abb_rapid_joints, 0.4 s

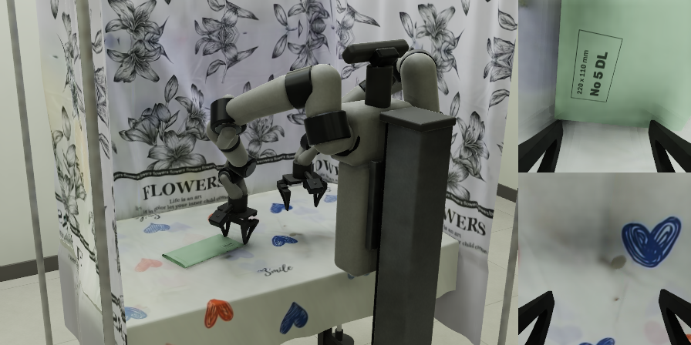R joints -84 36 -101 -103 -20 -10 -53, 341 -59 102, 1 0 -100, 26 97 0, 89. L joints -68 22 -97 -75 -129 -46 15, 416 125 17, 8 2 -100, 93 36 8, 70. Camera -1131 1080 824, 79 -53 -32, -56 -83 0
T_ROB_R: MoveAbsJ [-83.9,36.4,-101.3,-103.4,-20.3,-10.0,-52.6], vmax, fine, tool0;
T_ROB_R: g_MoveTo 89.0;
T_ROB_L: MoveAbsJ [-68.0,22.3,-96.9,-75.4,-128.8,-46.2,15.1], vmax, fine, tool0;
T_ROB_L: g_MoveTo 69.6;

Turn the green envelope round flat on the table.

T_ROB_R: g_MoveTo 89.7;
T_ROB_L: MoveAbsJ [-70.8,20.1,-103.1,-75.2,-127.7,-42.4,16.1], vmax, fine, tool0;
T_ROB_L: g_MoveTo 70.1;
